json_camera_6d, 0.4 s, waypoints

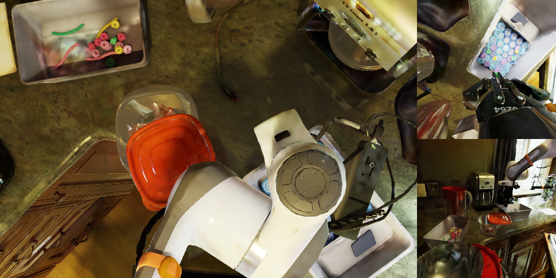R 150 55 871, 14 3 99, -34 94 2, 13. Camera 999, -16 -5 -99
{"arm": {"position": [0.150, 0.055, 0.871], "rotation": [0.930, 0.338, -0.142, -0.340, 0.940, 0.017], "gripper": 0.013}}

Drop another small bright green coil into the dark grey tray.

{"arm": {"position": [0.148, 0.064, 0.857], "rotation": [0.921, 0.354, -0.160, -0.358, 0.934, 0.004], "gripper": 0.000}}
